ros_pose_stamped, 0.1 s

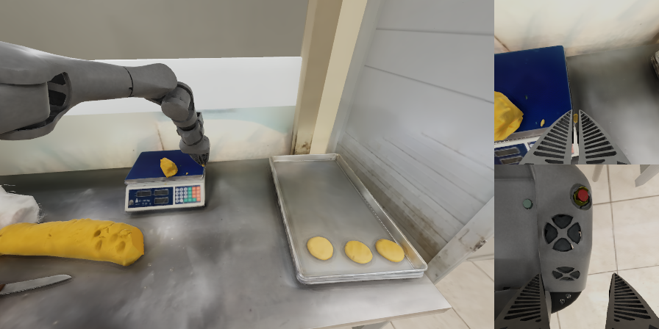R -23 -230 -401, -2 0 -100, 0 -100 0, 119. L 732 201 170, 42 -1 -91, -6 -100 -1, 8. Base. Camera 55 23 648, 81 -1 -59, -1 -100 0
right_pose: {position: {x: -0.0226, y: -0.2300, z: -0.4014}, orientation: {x: -1.000, y: 0.000, z: 0.011, w: 0.002}}
right_gripper: {position: 0.1193}
left_pose: {position: {x: 0.7323, y: 0.2005, z: 0.1705}, orientation: {x: -0.976, y: 0.029, z: -0.216, w: 0.001}}
left_gripper: {position: 0.0078}
base: {forward: 0.0000, left: 0.0000, turn_left: 0.000}

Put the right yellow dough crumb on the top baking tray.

right_pose: {position: {x: -0.0225, y: -0.2299, z: -0.4015}, orientation: {x: -1.000, y: 0.000, z: 0.011, w: 0.002}}
right_gripper: {position: 0.1192}
left_pose: {position: {x: 0.7197, y: 0.0728, z: 0.1510}, orientation: {x: -0.959, y: 0.148, z: -0.240, w: -0.013}}
left_gripper: {position: 0.0069}
